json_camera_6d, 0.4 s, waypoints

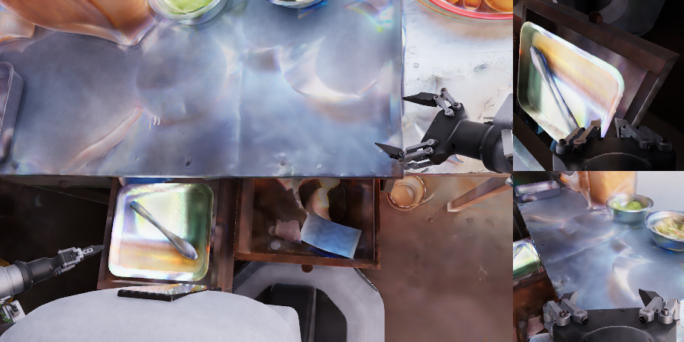R 225 -82 663, -51 -28 81, 54 -84 5, 90. L -398 197 1005, 64 -19 75, -62 45 64, 21. Camera 1059, -25 -22 -94
{"right": {"position": [0.225, -0.082, 0.663], "rotation": [-0.670, -0.463, -0.580, 0.536, -0.843, 0.053], "gripper": 0.090}, "left": {"position": [-0.398, 0.197, 1.005], "rotation": [0.458, 0.873, -0.170, -0.620, 0.451, 0.642], "gripper": 0.021}}

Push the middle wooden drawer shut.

{"right": {"position": [0.225, -0.082, 0.663], "rotation": [-0.670, -0.463, -0.580, 0.536, -0.843, 0.053], "gripper": 0.089}, "left": {"position": [-0.374, 0.249, 0.982], "rotation": [0.655, 0.708, -0.264, -0.526, 0.678, 0.513], "gripper": 0.014}}
